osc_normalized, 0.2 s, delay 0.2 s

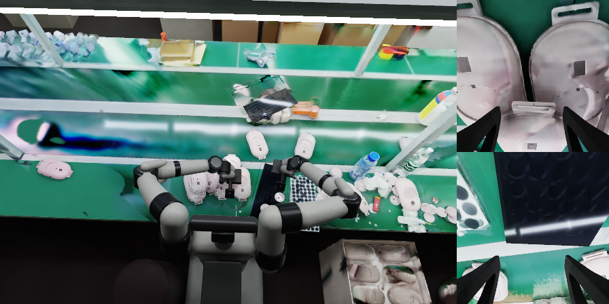R 417 -272 72, 30 -6 -95, 21 98 0, 59. L 360 -15 60, 14 0 -99, 1 100 0, 58. Camera -195 -15 1310, 50 1 -87, 3 -100 1

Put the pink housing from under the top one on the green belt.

[0.000, 0.000, 0.000, 0.000, 0.000, 0.000, -0.32, 0.000, 0.000, 0.000, 0.001, -0.009, 0.001, 0.60]
